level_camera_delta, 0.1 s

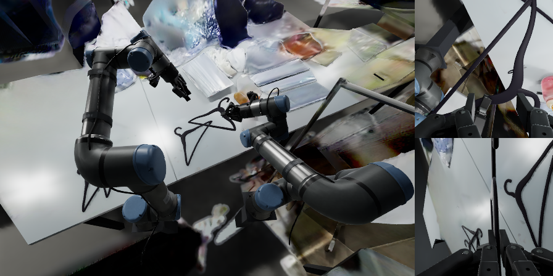R 75 747 601, -78 56 27, 53 83 -19, 7. L -103 638 631, 53 83 -19, -1 23 97, 47. Camera 1086, -1 85 52, 100 1 0

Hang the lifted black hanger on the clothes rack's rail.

R504500501500500499493 L500500500500500500501
